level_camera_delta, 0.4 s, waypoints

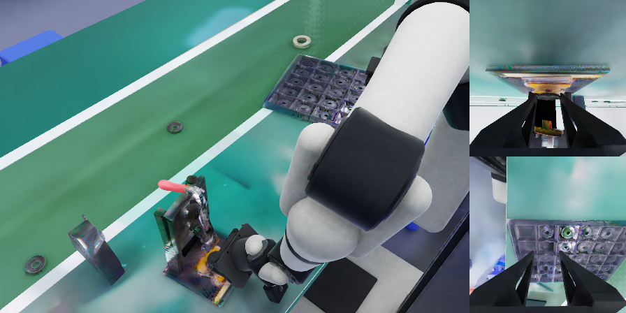R 364 647 802, -1 100 -1, -91 -1 42, 44. L -31 726 400, -53 78 32, -52 0 -85, 39. Camera 762, 0 73 68, 100 0 0

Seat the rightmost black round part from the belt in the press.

R500500500500500500499 L499504500500500500489
